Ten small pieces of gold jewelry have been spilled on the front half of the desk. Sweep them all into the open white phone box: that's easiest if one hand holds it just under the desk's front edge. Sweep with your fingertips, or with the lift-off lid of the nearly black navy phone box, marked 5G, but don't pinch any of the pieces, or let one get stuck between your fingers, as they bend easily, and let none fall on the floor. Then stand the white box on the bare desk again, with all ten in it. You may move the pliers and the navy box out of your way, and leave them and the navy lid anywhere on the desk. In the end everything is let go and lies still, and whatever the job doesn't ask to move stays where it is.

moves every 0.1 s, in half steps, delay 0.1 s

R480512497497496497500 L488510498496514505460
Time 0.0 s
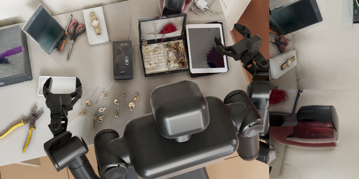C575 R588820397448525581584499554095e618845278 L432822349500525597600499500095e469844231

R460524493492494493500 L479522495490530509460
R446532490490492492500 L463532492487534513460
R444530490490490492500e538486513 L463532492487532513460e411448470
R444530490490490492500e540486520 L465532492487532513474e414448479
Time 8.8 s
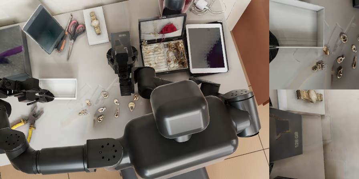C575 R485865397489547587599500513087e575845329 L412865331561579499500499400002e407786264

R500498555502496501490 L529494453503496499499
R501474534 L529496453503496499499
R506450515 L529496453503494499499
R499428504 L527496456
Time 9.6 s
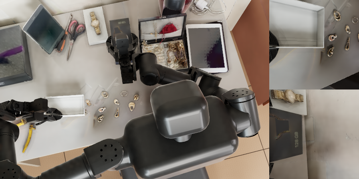C575 R484850403484547587598500519087e576841337 L422865313562579503506499400002e411783240

R473498449503460497490e546496520 L525498449502494501499e520480448
R474498447503460497490e545494522 L527498450e521474450
R474498447503462497490 L527500446498496499499
R472496446503462497490 L528498448501496498499
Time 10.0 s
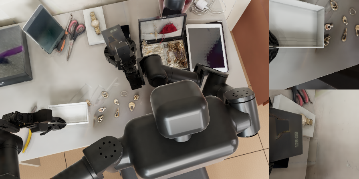C575 R478850392461547579589497545087e583840340 L427865302561579506510500400002e415780230

R474498447505462497490 L528498448501494498499
R473498449505462497490 L529500446
R473500449503462497490 L528500448500496500499
R471498448503462497490 L530498449500494500499
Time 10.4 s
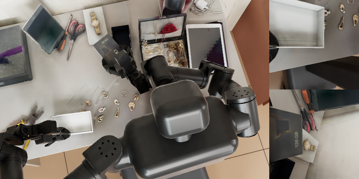C575 R472851381442546567573495568087e589838344 L432865292561579508513500401002e421777220

R470502452503462497490 L531498447
R469506454503460497490 L529498446501496498499e529468470
R469510462505462497490 L528498448501494498499e529464472
R466512463505462497490 L527500446
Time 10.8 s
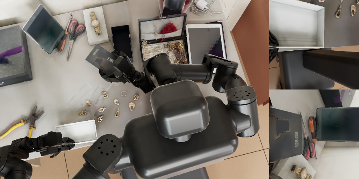C575 R465852371426546548551492586087e591833349 L437865281561579511517500402002e428772213

R463518466505462497490 L528498448500496500499
R464520475505464497490 L528498448501494498499
R463526477505464497490 L531502447501494498499
R461526478504462499490 L532506450
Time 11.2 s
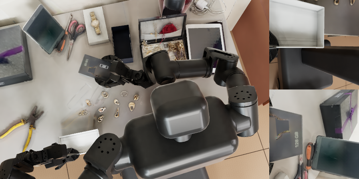C575 R457856364415546527525489596087e591828354 L442865270560579513521500402002e435768207

R462528476505462497490 L534512455501496498499e523480487
R461526478505464497490 L537520460e518482491
R475514487504480499490 L540528463
R494506500 L541532474
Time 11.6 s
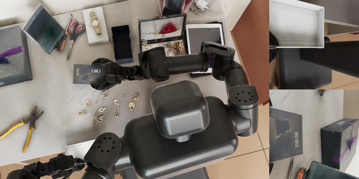C575 R450861359412546508502486599087e588824358 L449869262560579514522500402002e439765204

L525520489
L520520496
L520526498
L522528499
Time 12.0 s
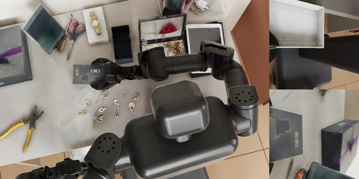C575 R450861359412546509502486599087e587824358 L454875259560579514522500403002e440767203

L512514502
L509512505
L508516507
L510514508
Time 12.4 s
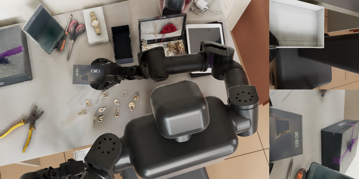C575 R450861359412546509502486599087e587824358 L456878260560579514522500403002e439769203

L506510506e489500509
L506510506e489500509
L506510500
L506510500
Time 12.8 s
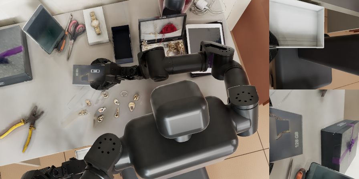C575 R450861359412546509502486599087e587824358 L457880260560579514522500402002e437770204

L505510504
L503506505
L501502504
hold
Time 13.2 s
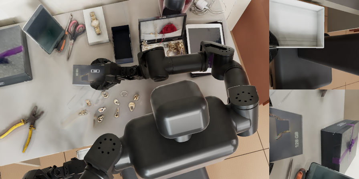C575 R450861359412546509502486599087e587824358 L458882261560579514522500402002e437771205

hold
hold
R500518500500500500505 L498500506
R502534501 L496500511
R505540497 L496500513
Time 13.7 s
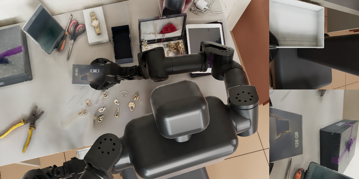C575 R449863359411545509502486599087e587824358 L458882262561578514522500403002e436771205

R504530495 L496500513
R501514485 L497498509
R500510475 L498498506
R501506454
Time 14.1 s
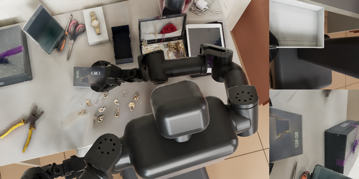C575 R449866357411546509503485599087e587826356 L457882263560578514522500403002e436771206

R501506439
R500506430
R500508432
R500508432
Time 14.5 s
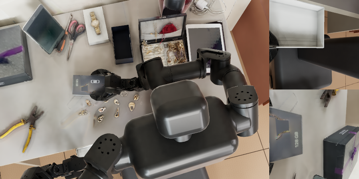C575 R449866346411545510503485599087e586829353 L457882263560578514522500402002e436771206

R500508432
R502508433e491528472
R502508431e490528467
R502508433496496499500
